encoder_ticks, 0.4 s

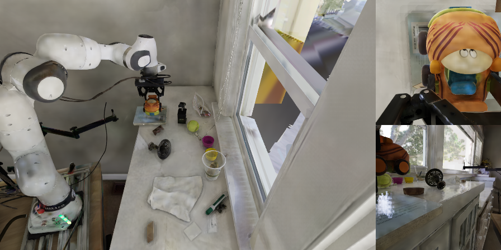R joints 18 8 17 -105 -3 113 -37, 492 336 107, -2 -1 -100, -96 28 2, 65. Camera 375 -617 753, 24 71 -66, 95 -32 0
2258,2143,2240,855,2016,3328,1625,65

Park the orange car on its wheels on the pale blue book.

2276,2210,2245,864,1988,3398,1653,25
